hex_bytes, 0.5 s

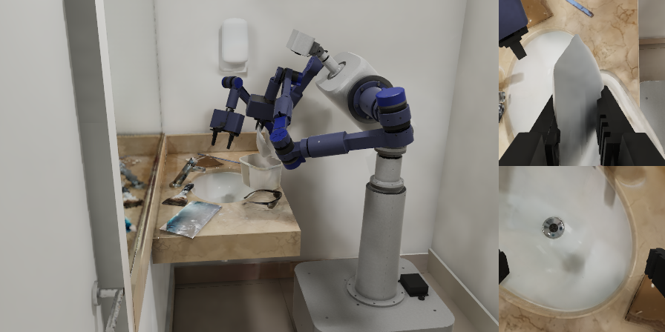R -126 650 2064, -26 91 -33, -80 -1 60, 81. L 42 547 1981, -24 86 44, 97 21 13, 14. Camera 794, 0 34 94, 100 0 0

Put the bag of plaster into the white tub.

8008008008008008000007158989DC7F97F2829FFF
